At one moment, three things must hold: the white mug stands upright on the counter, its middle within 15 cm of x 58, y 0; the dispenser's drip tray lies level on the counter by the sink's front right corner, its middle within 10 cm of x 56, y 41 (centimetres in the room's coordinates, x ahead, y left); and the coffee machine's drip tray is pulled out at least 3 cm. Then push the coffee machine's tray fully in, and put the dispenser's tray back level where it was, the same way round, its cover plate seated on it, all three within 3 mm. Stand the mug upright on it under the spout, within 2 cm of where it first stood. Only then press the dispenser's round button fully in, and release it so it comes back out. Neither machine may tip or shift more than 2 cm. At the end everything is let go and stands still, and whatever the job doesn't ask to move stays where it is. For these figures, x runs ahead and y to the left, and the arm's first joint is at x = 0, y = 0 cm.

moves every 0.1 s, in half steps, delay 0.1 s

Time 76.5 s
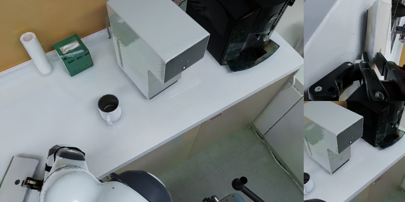C560 R386747303414548514452412508016e487617260

R535410502509502547490
R551388527512508553485
R565372550513516554487
R565370558512520548488
R558372555513520543489
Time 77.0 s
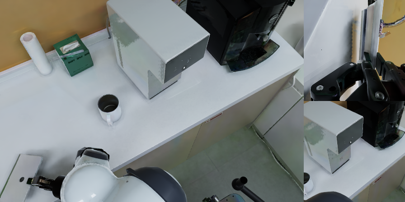C560 R393739305405525518476403506011e492615262

R538392537511514530489
R517412520509510522490
R506428511506508515490
R500434509507506512490
R500438509507506512490
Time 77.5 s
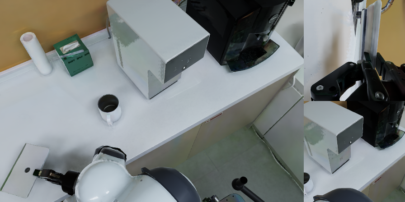C560 R399731310404514523487401505011e496613262

R498440510507506512490
R500448509505504509490
R500464504503504505490
R501480502
R500492500
